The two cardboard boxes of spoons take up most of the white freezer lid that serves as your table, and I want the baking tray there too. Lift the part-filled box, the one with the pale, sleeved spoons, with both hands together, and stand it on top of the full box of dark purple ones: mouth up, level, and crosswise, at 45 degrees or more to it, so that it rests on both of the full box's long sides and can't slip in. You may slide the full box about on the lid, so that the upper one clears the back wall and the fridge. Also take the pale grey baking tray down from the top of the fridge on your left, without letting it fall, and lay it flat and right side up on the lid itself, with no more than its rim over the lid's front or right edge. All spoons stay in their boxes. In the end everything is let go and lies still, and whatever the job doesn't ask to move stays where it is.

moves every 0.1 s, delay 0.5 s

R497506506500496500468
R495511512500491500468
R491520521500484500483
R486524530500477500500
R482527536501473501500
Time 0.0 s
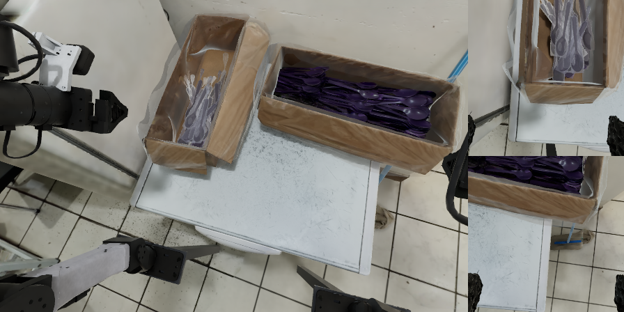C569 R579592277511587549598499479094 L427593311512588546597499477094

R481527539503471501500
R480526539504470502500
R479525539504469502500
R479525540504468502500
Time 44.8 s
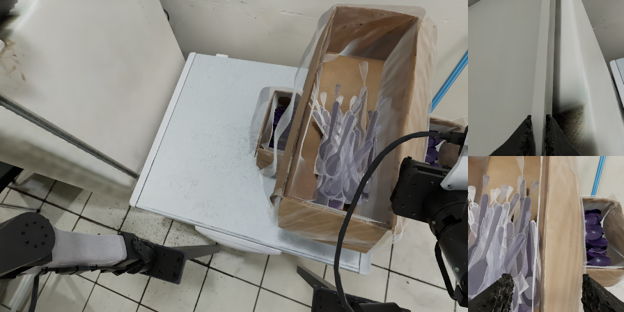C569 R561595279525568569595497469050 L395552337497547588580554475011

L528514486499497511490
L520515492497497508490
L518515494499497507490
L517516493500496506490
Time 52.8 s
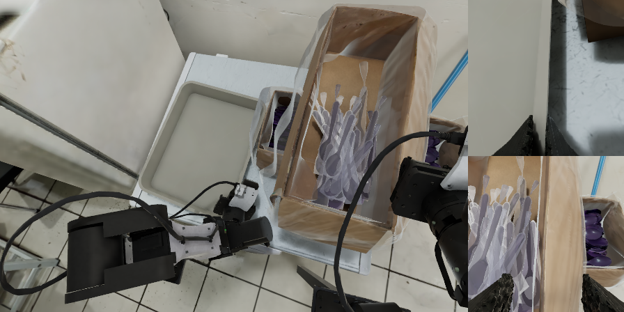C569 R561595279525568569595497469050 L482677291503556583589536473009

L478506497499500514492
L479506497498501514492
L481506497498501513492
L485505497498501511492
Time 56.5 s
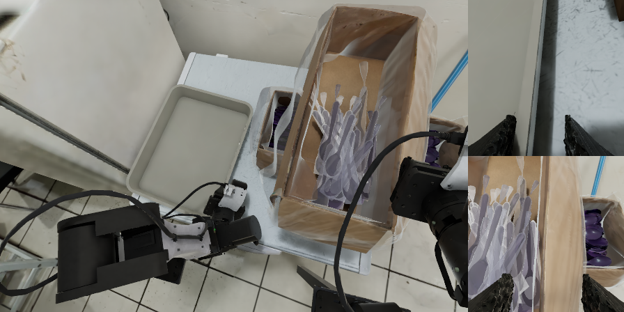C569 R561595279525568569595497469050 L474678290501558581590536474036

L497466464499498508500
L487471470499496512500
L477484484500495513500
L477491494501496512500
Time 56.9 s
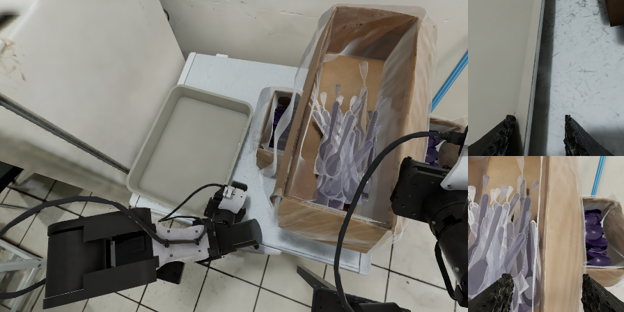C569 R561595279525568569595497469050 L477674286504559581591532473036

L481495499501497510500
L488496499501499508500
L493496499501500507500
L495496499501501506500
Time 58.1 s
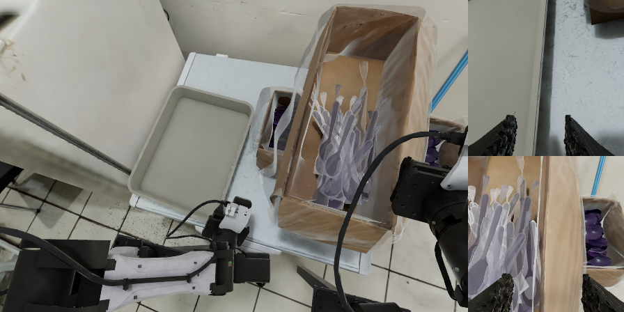C569 R561595279525568569595497469050 L477663275498561579589537475036

hold
hold
hold
hold
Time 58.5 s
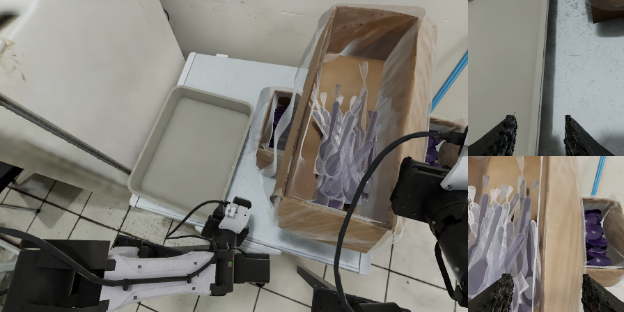C569 R561595279525568569595497469050 L477663275497561579589538474036

hold
hold
hold
hold
hold
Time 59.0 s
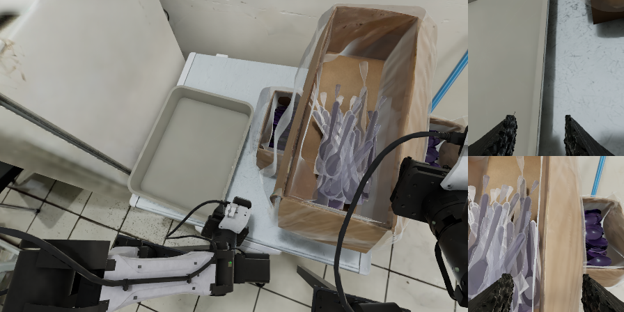C569 R561595279525568569595497469050 L477663275497560580589538474036

done
